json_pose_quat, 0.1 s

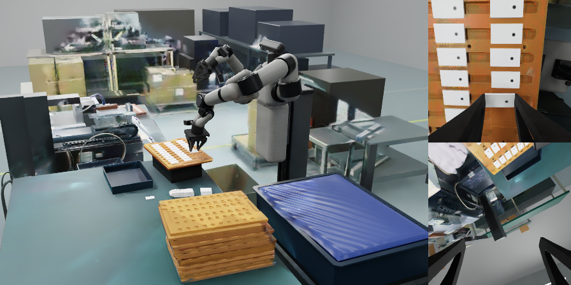R 278 -253 404, 76 3 -65, 31 86 40, 89. L 355 -40 127, 9 -24 -97, -99 -13 -6, 34. Camera 923 1758 846, -33 -88 -34, -94 35 0
{"right": {"position": [0.278, -0.253, 0.404], "rotation": [0.401, 0.230, 0.878, 0.121], "gripper": 0.089}, "left": {"position": [0.355, -0.040, 0.127], "rotation": [0.062, 0.744, -0.656, 0.114], "gripper": 0.034}}

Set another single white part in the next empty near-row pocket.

{"left": {"position": [0.354, -0.040, 0.120], "rotation": [0.064, 0.741, -0.658, 0.116], "gripper": 0.031}}
